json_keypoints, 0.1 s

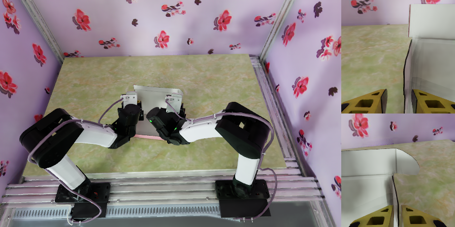R 336 -67 135, 94 -24 -25, -23 -97 4, 5. L 360 127 115, 96 3 -29, 2 -100 -4, 26. Camera -181 -34 848, 54 0 -84, -2 -100 -1
{"right": {"points": [223.4, -38.4, 164.8, 339.1, -54.4, 134.6, 333.2, -78.9, 135.5]}, "left": {"points": [245.5, 124.2, 150.7, 360.4, 104.7, 114.4, 359.7, 150.3, 116.4]}}

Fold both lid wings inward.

{"right": {"points": [227.9, -37.0, 160.4, 343.2, -51.0, 127.8, 338.0, -74.6, 128.6]}, "left": {"points": [253.0, 118.9, 159.9, 368.5, 97.2, 126.5, 368.5, 142.2, 127.8]}}
